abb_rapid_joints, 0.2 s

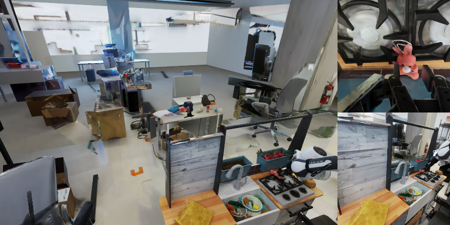R joints -55 75 28 -79 -33 168 -20, 687 -362 89, 45 1 -89, -1 100 0, 37. Camera 4 646 972, 89 -21 -41, -23 -97 0
MoveAbsJ [-54.8,74.7,28.0,-78.8,-32.7,167.9,-20.4], vmax, fine, tool0;
g_MoveTo 37.5;

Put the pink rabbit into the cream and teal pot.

MoveAbsJ [-54.3,74.3,27.5,-79.1,-32.8,168.4,-19.6], vmax, fine, tool0;
g_MoveTo 37.1;
